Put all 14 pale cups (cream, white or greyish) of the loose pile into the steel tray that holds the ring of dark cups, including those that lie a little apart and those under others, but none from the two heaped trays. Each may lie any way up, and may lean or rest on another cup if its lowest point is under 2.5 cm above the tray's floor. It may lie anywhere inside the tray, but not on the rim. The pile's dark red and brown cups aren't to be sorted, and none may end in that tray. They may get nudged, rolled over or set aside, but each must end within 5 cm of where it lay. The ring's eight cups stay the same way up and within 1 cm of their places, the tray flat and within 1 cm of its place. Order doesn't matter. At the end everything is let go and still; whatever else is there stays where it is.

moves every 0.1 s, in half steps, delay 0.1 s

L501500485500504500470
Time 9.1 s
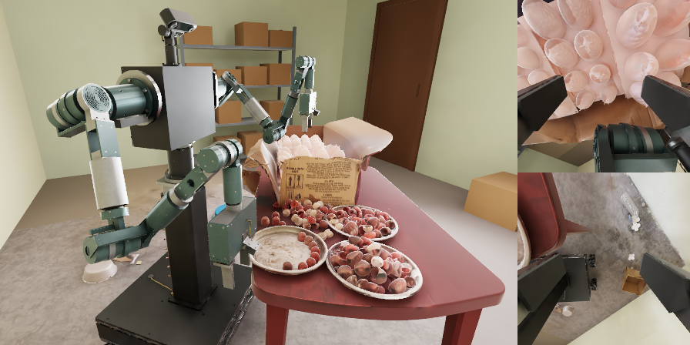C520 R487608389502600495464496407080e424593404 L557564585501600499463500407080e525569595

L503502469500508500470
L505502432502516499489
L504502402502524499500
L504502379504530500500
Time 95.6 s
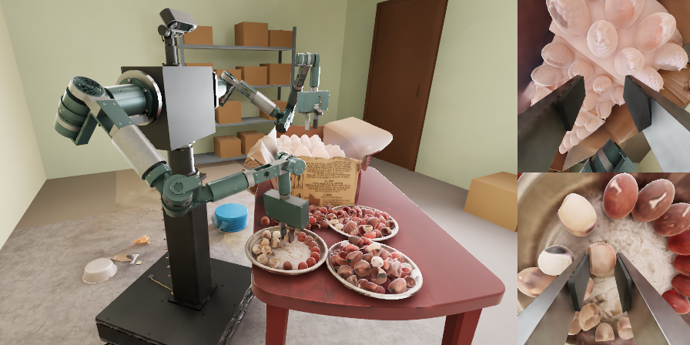C520 R525634464509599507572498431025e452571407 L560562576500600500417500444040e538553626

R500500500498500501514
R500500500498500501513
R498486501
R497474499
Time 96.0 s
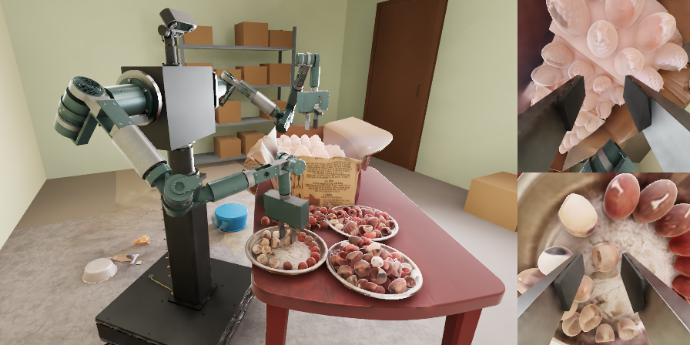C520 R525634464509599505572498431038e452570407 L560562576500600500417500444040e538553626

R501446508500508500500
R502422516501514497500
R520442561503538490500
R533474601506560487500
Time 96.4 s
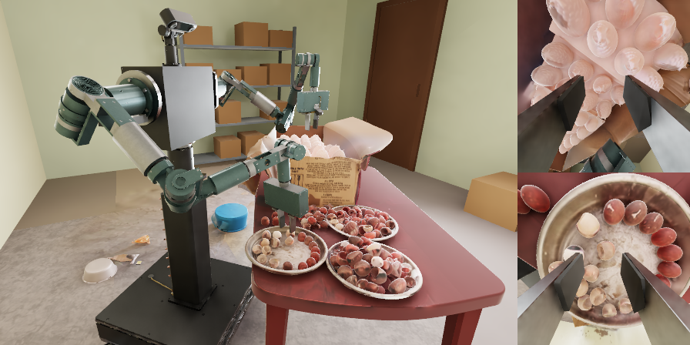C520 R526623467511599505564496423038e454568409 L560562576500600500417500444040e538553626

R530490615510560488500
R531496612510558488500e507522604
R526512586507542491500e502518585
R518524566506528493500
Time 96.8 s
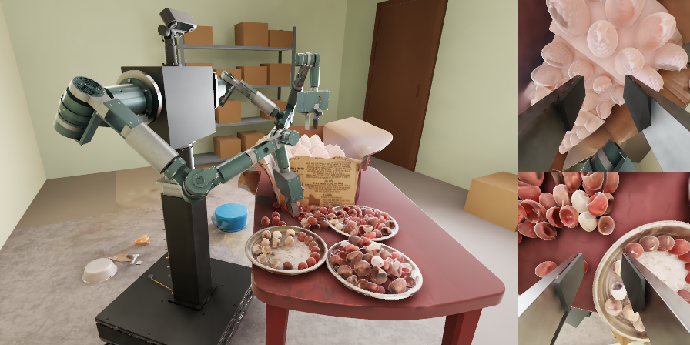C520 R533620489524597504525498403038e457571426 L560562576500600500417500444040e538553626

R511526530503514497500
R503524508
R503512501
hold
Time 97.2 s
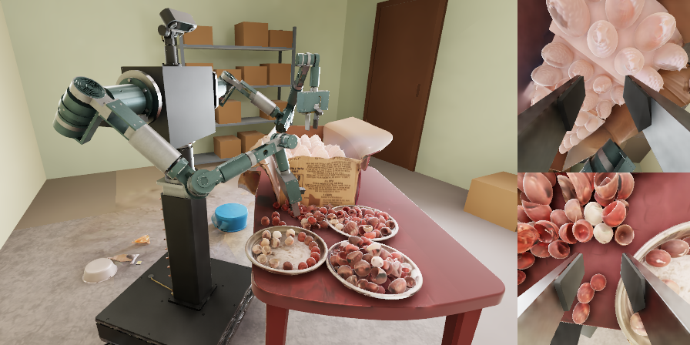C520 R535625495526596504516500401038e457572433 L560562576500600500417500444040e538553626

hold
hold
R500508500
R502514499
R502518499
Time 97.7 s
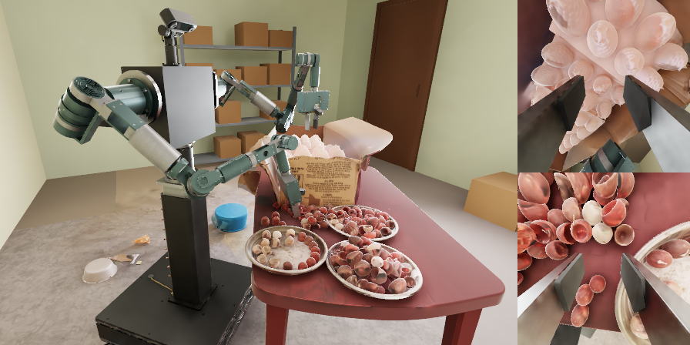C520 R536626495526596504515500401038e457573433 L560562576500600500417500444040e538553626

R502518499
R500512500
R500512500
R503516501e505494496
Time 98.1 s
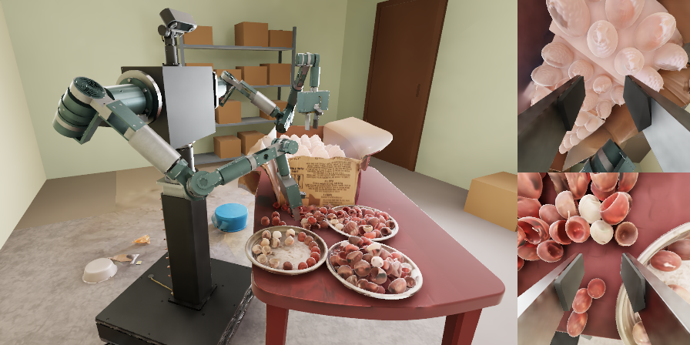C520 R536629495526596504515500401038e456573433 L560562576500600500417500444040e538553626

R502512499e506492493
R504510499
R502516499
R500512500
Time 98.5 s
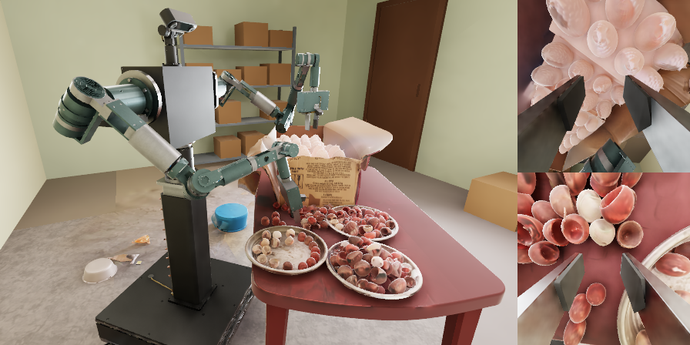C520 R537632495526596504516500401038e457573433 L560562576500600500417500444040e538553626

R502512499
R504516500
R503518501
R503518501
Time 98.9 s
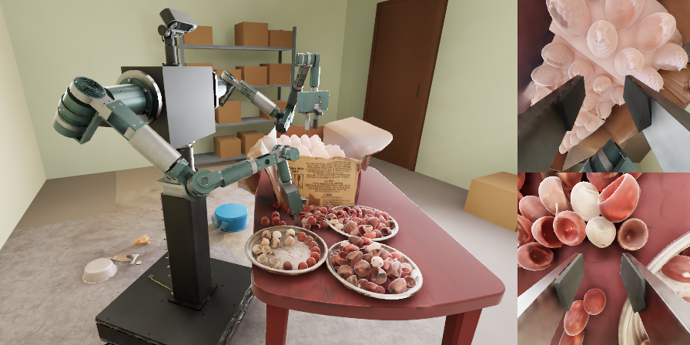C520 R537636495526596504515500401038e457573433 L560562576500600500417500444040e538553626

R507510502e509488501
R511502502e513484501
R515498501
R511500502
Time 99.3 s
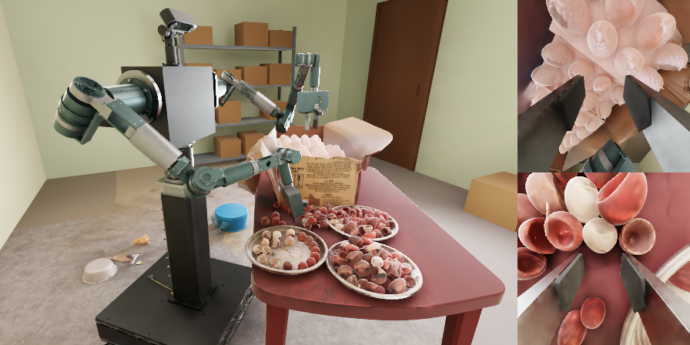C520 R539637495526597503516499401038e458572434 L560562576500600500417500444040e538553626

R511500502
R511498500
R511498502
R511500502
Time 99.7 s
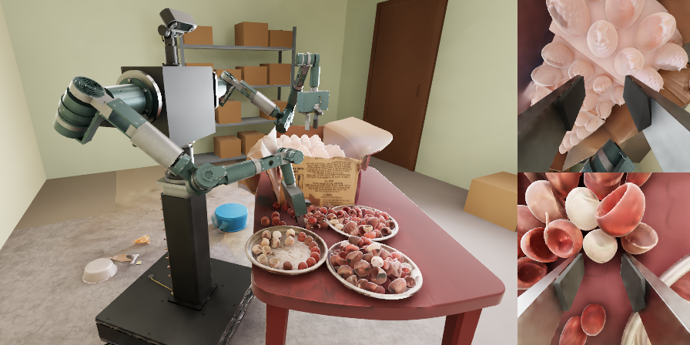C520 R541637495526597504516500401038e459570436 L560562576500600500417500444040e538553626

R511500502
R509500501
R504498500
Re508490497
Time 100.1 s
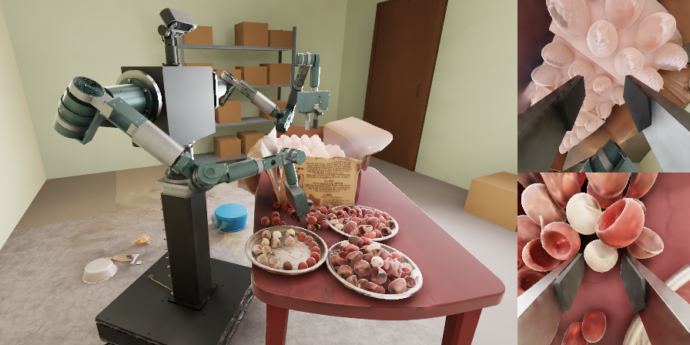C520 R543637496526597504516500401038e460569437 L560562576500600500417500444040e538553626

Re507490495
hold
hold
hold
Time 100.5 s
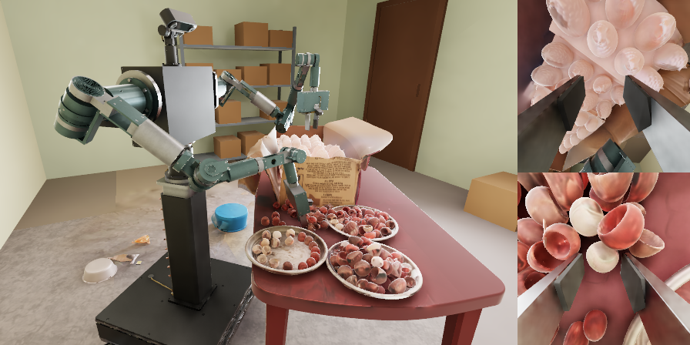C520 R543637496526597504516500401038e460568437 L560562576500600500417500444040e538553626

R501500502500500500495
R500500500500500500495
R500500500500500500493
R500500500500500500493
R500498500500500500493
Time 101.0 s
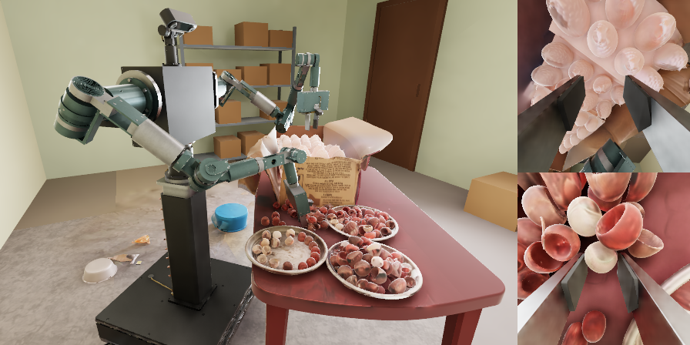C520 R543637496526597504516499401030e460568437 L560562576500600500417500444040e538553626

R500498500500500500493
R500500500500500500493
R500500500500500500495
R500500500500500500507
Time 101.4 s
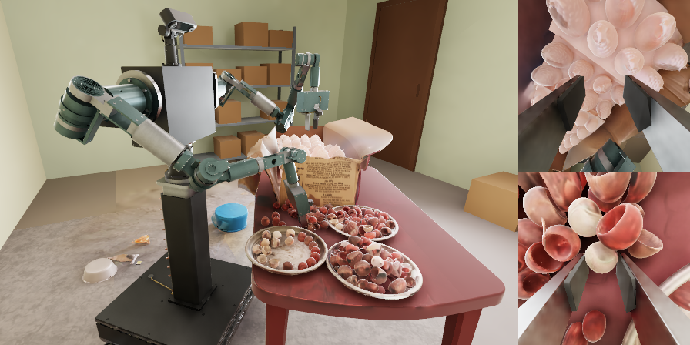C520 R543637496526597504516499401029e460568436 L560562576500600500417500444040e538553626

R494488500
R487472500
R482446498
R480424497
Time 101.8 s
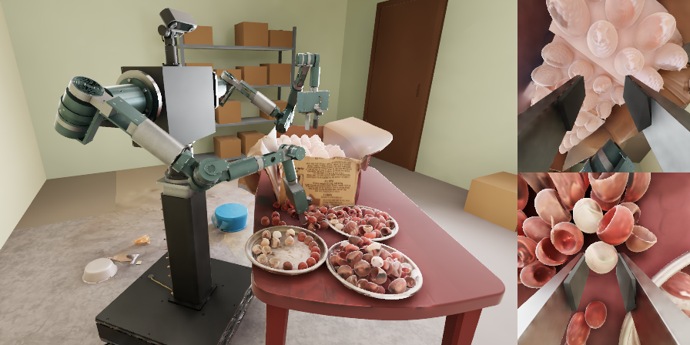C520 R540631496525597503516499401029e461567434 L560562576500600500417500444040e538553626

R482424475501504502500
R484434452501508504500
R487462413501516508500
R493486379502522512500
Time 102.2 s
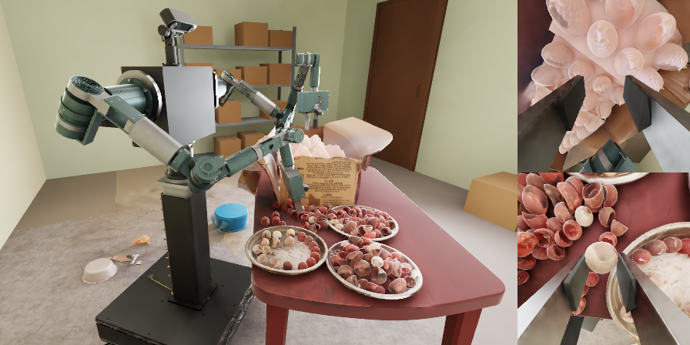C520 R536617487522598504510502400029e461566425 L560562576500600500417500444040e538553626

R494502370503524514500
R495508365501524515500
R496536397500518511500
R498560426501514508500
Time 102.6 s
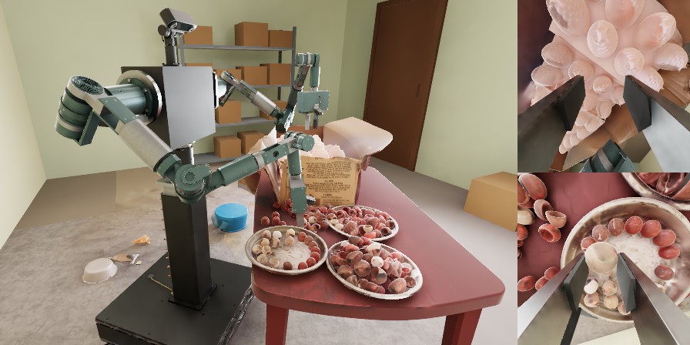C520 R536619462513599501494502400029e458566414 L560562576500600500417500444040e538553626

R495570463500506506500e478530499
R498566490e481532513
R497548503
R496528501
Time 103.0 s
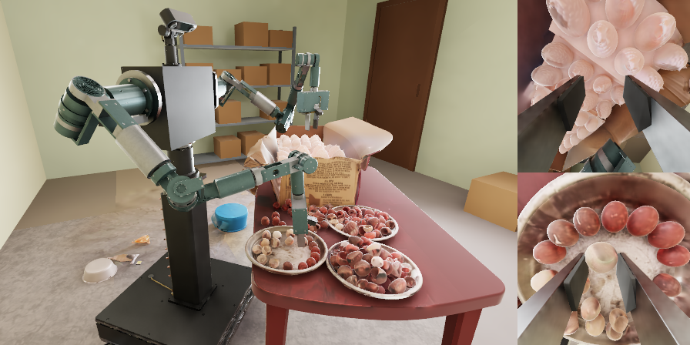C520 R535632455510599501490502401029e454571412 L560562576500600500417500444040e538553626

R498512501
hold
hold
hold
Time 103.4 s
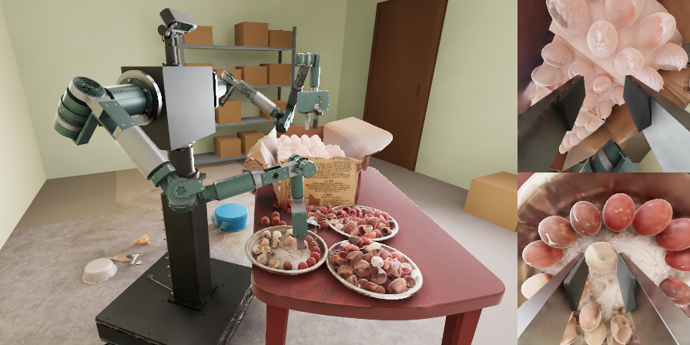C520 R535634456510599501490502401029e454572413 L560562576500600500417500444040e538553626

hold
R500500500500500500514
R500500500500500500507
R497488499
R497474499
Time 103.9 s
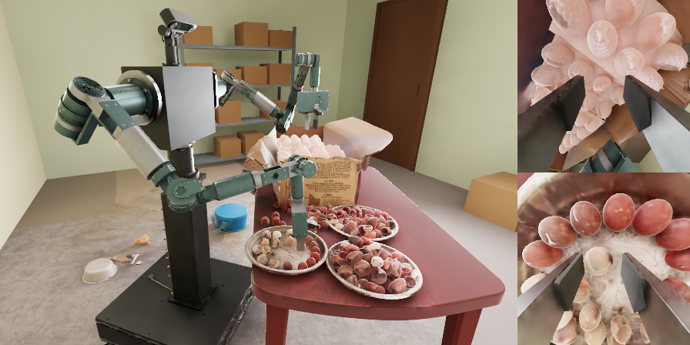C520 R535634455510600501490502401038e454571413 L560562576500600500417500444040e538553626

R500446506501504497500
R499420513503506497500
R519442557511522496500
R536470598519536495500
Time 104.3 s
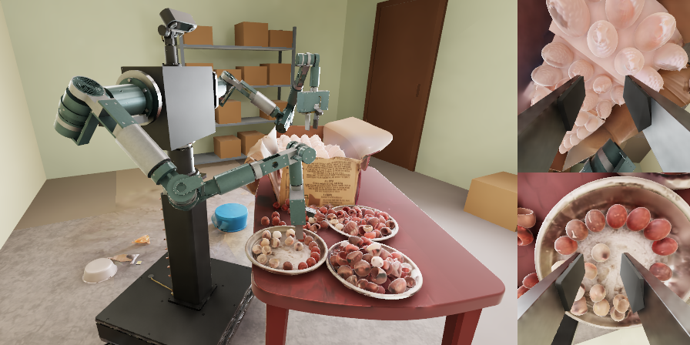C520 R536621460513599504481506402037e456570416 L560562576500600500417500444040e538553626

R539486616524538495500
R541494621525542497500e511508592
R539498616523540498500e510502590
R535498613523534498500
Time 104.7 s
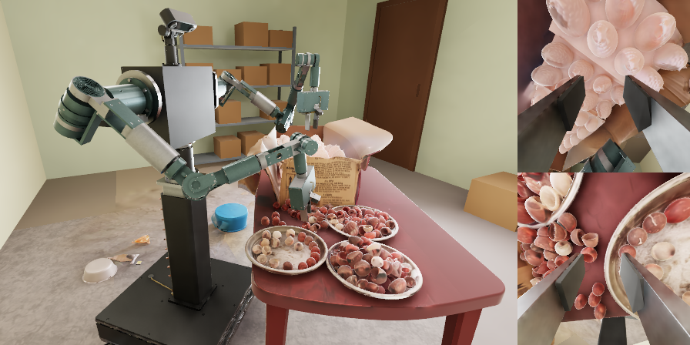C520 R545620485519597516453523415037e459569431 L560562576500600500417500444040e538553626

R526512582517524500500
R520524559511516502500
R512524532505508502500
R506520515
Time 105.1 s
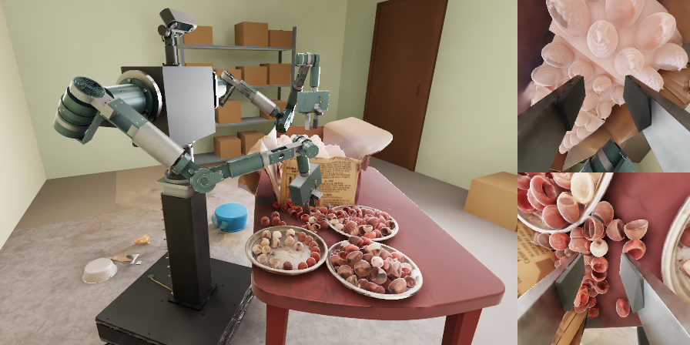C520 R550624498521595522442530425037e460568441 L560562576500600500417500444040e538553626

R501510504e505494492
Re503496486
hold
hold
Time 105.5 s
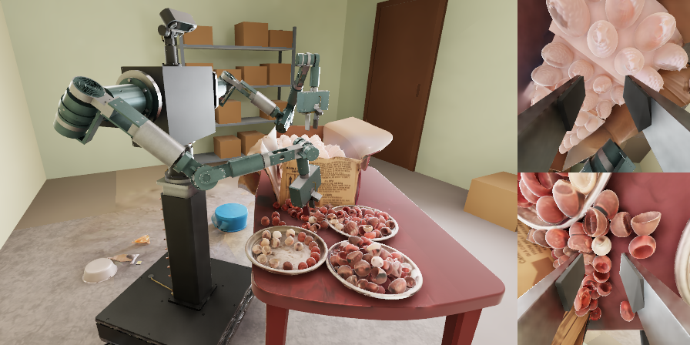C520 R550625499520595523442530425037e461568441 L560562576500600500417500444040e538553626

hold
hold
hold
R503508501501500497500
R505514502503500497500
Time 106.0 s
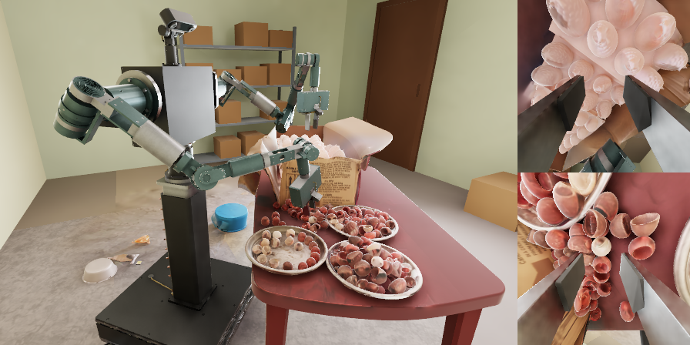C520 R550625499521595523442531425037e461568441 L560562576500600500417500444040e538553626

R503518501505500496500
R503518501505500496500
R503520501505500496500e496506482
R505518502505500496500e497504482
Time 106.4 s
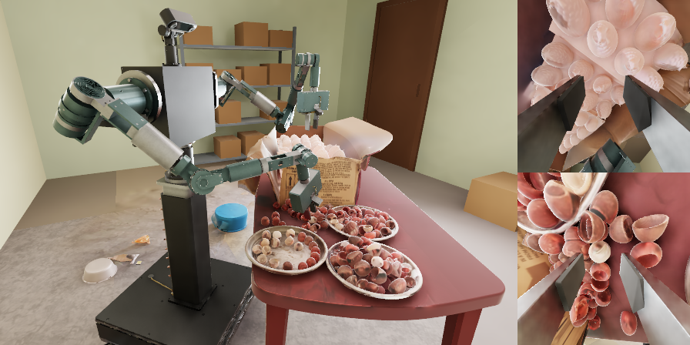C520 R551630500524593527443536426037e459570439 L560562576500600500417500444040e538553626

R503512497
R501510502
R503514503
R503514503
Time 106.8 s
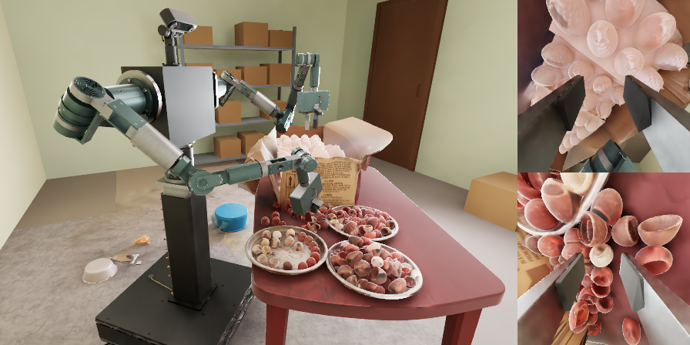C520 R552632499525593527443537427037e459570438 L560562576500600500417500444040e538553626

R502512506
R502512506e506492493
R503512503e505490492
R504510499
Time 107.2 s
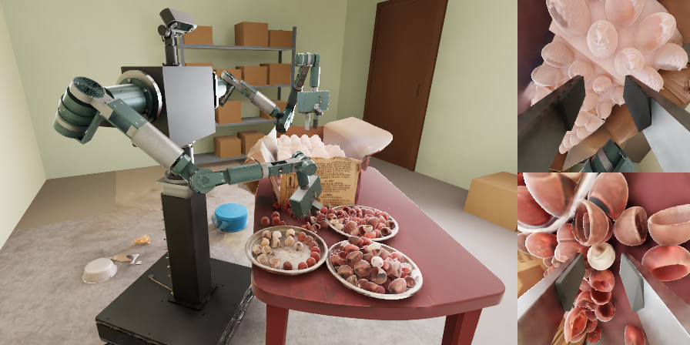C520 R552635501525593528443537427037e459570439 L560562576500600500417500444040e538553626

R503510503
R501506502
hold
hold
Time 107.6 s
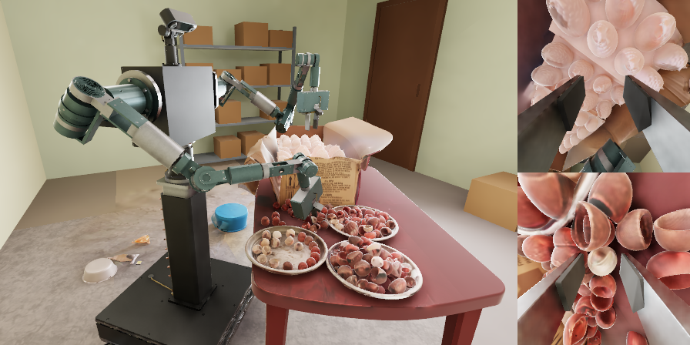C520 R553636501525593528443537427037e460569439 L560562576500600500417500444040e538553626

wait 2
R500500500500500500495
R500500500500500500495
R500500500500500500493
R500498500500500500493
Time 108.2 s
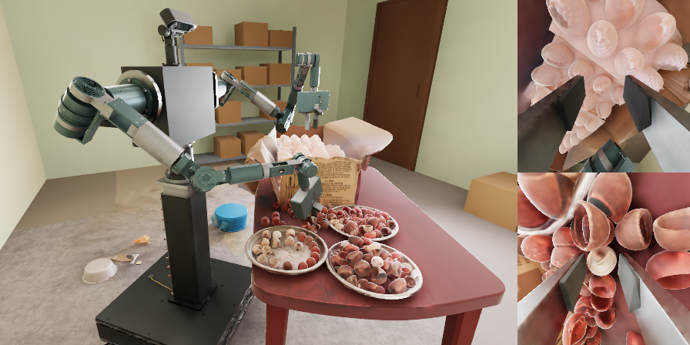C520 R553636501525593528443537427032e460569439 L560562576500600500417500444040e538553626

R500500500500500500493
R500500500500500500493
R500500500500500500493
R500500500500500500495
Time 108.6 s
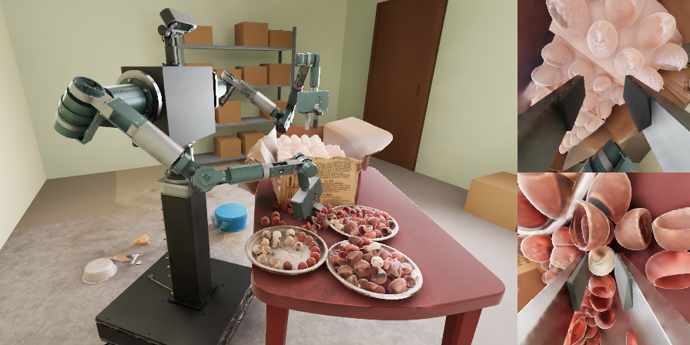C520 R553636501525593528443537427026e460569439 L560562576500600500417500444040e538553626

R497486497500500500495
R493474492500500500507
R487452483
R483434478
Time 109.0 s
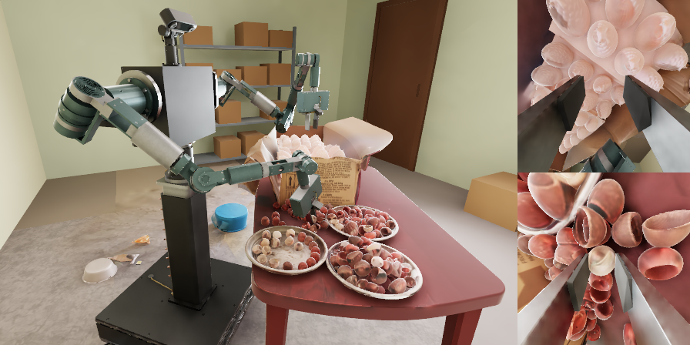C520 R551631499524593527443536427026e459569435 L560562576500600500417500444040e538553626

R477432468500502500500
R471436457499506503500
R456462429496516508500
R444482408496524512500
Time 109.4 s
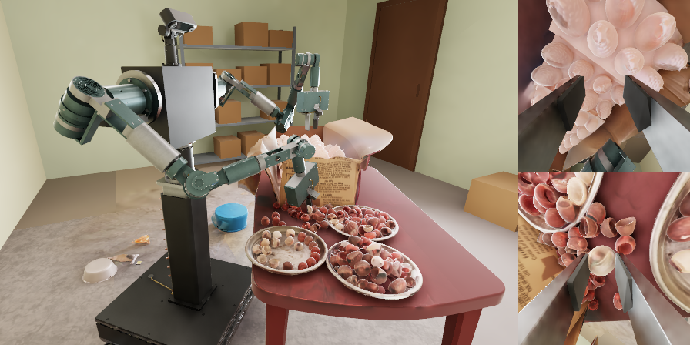C520 R544617490523594525437535430026e457571426 L560562576500600500417500444040e538553626

R436498396495526517500
R436502396494528517500
R434504390493530515500
R434504392492530514500
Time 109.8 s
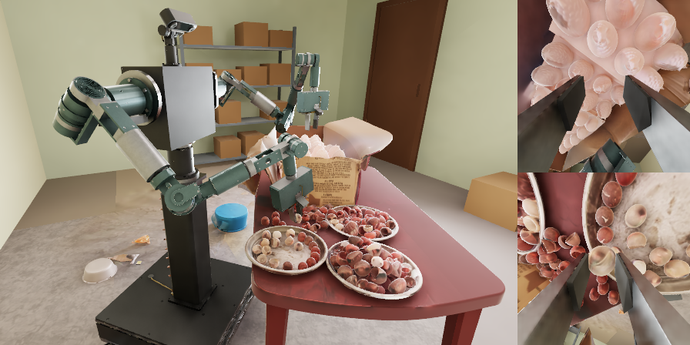C520 R531617470516597518422524442026e451575414 L560562576500600500417500444040e538553626

R434508392490530514500
R436510396492528514500e452524458
R451536420493522511500e452530475
R466560449496516508500
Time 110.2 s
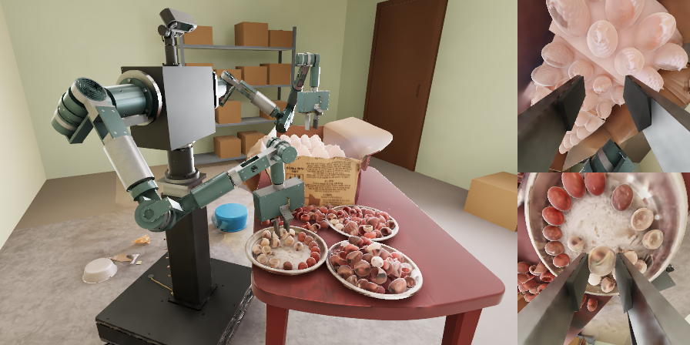C520 R517621447509599508409512460026e442579403 L560562576500600500417500444040e538553626

R480564475498506505500
R493560492
R498540501
R498526501
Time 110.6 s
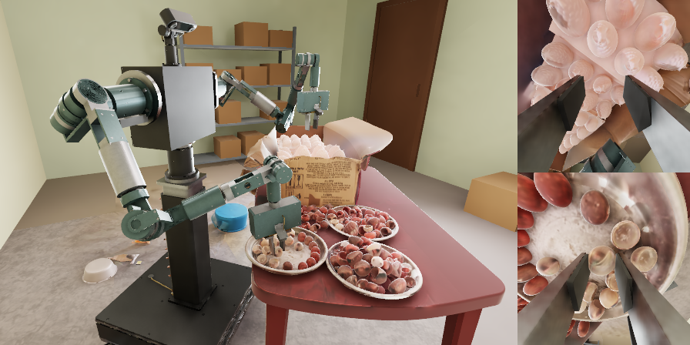C520 R515631443507599507408509463026e436583401 L560562576500600500417500444040e538553626

R500512500
hold
hold
hold
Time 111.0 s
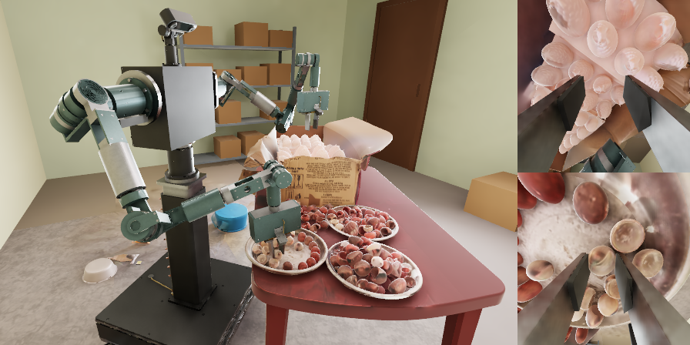C520 R515634443507599507408509463026e436584402 L560562576500600500417500444040e538553626

R500500500500500500524
R500498500500500500525
R497484499500500500508
R497472499
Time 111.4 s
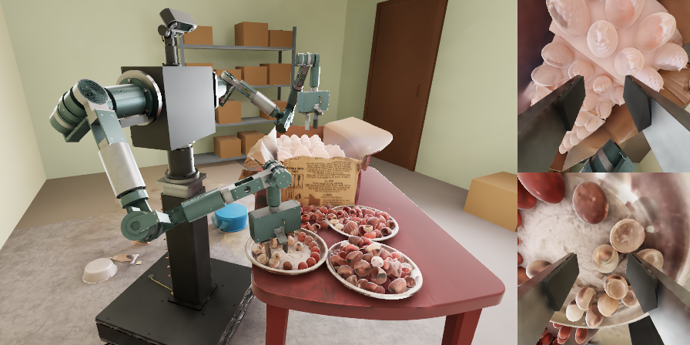C520 R514633443506600507408509463050e436583402 L560562576500600500417500444040e538553626

R502446512501502497500
R505422526503504497500
R521444569505506496500
R533478607507510495500
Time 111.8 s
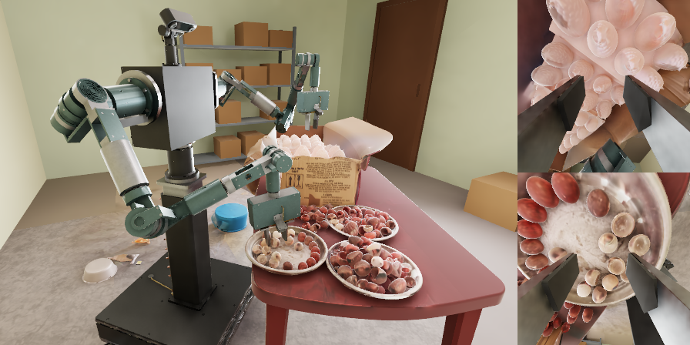C520 R515622448508599508407510465050e440581404 L560562576500600500417500444040e538553626

R535490628508510497500e537508599
R535492630508510497500e533506607
R535490634509510497500
R533492630509510497500
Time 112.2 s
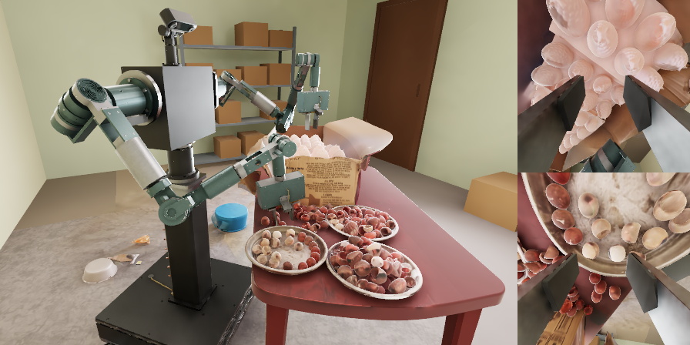C520 R523619474512598513405515474050e448581423 L560562576500600500417500444040e538553626

R533494630509508497500
R533494630508508497500
R531492623508510497500
R529490619508510497500
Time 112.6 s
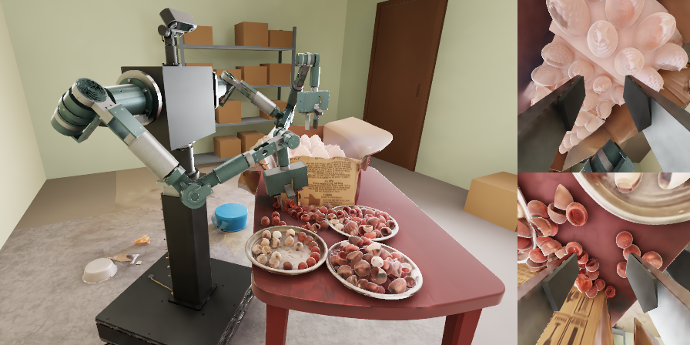C520 R531619504516597518403519483050e453576443 L560562576500600500417500444040e538553626

R523496596506506498500
R520502576506504498500e521464535
R513510546e519472510
R510514520
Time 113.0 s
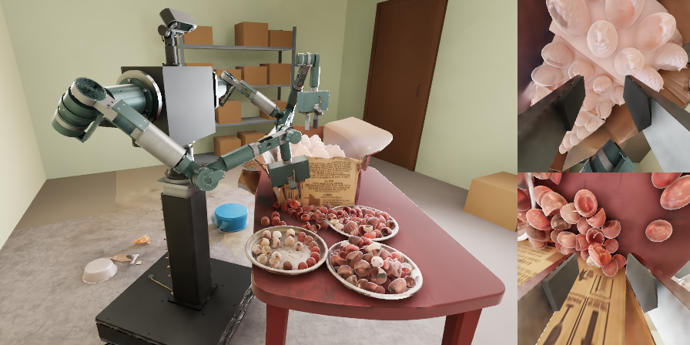C520 R536619519518596521403521488050e457571453 L560562576500600500417500444040e538553626

R503508508
hold
hold
hold
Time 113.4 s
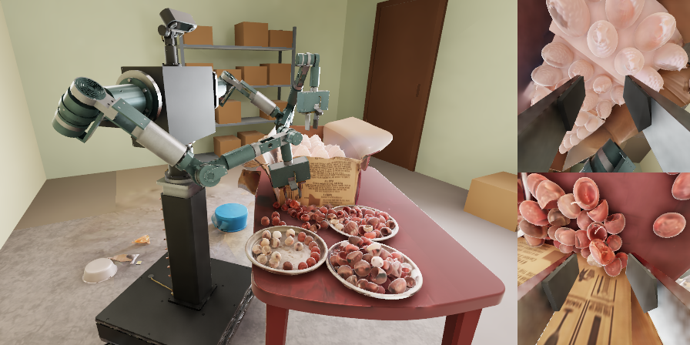C520 R536621520518596521403521488050e457569454 L560562576500600500417500444040e538553626

R503510503
R505520507
R505526509
R505528509e511488494
R503526508e511486490
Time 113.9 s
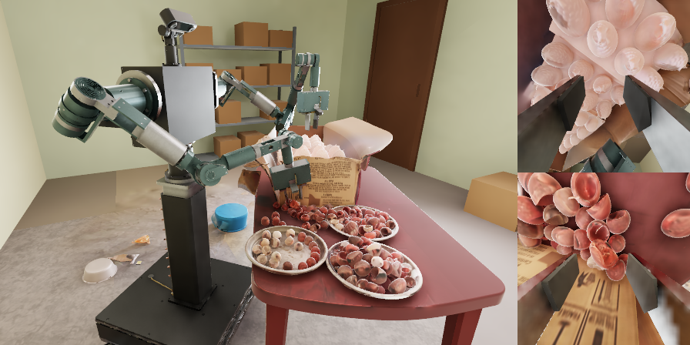C520 R537626523518596521403521488050e458569454 L560562576500600500417500444040e538553626

R505522502
R505520502
R503516501
R501508502
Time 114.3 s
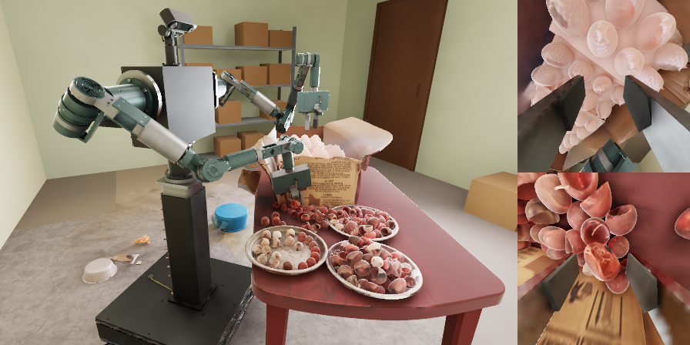C520 R538630523518596521403521488050e459567454 L560562576500600500417500444040e538553626

hold
hold
hold
R500500500500500500495
R500498500500502500495
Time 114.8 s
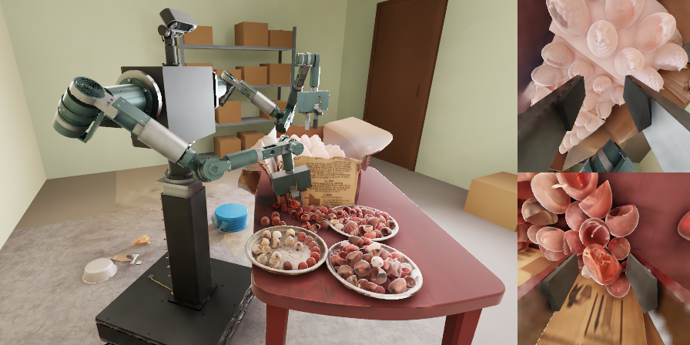C520 R538630523518596520403521488048e459567454 L560562576500600500417500444040e538553626

R500498500500500500493
R500500500500500500493
R500500500500502500493e508490488
R500500500500500500493e508490488
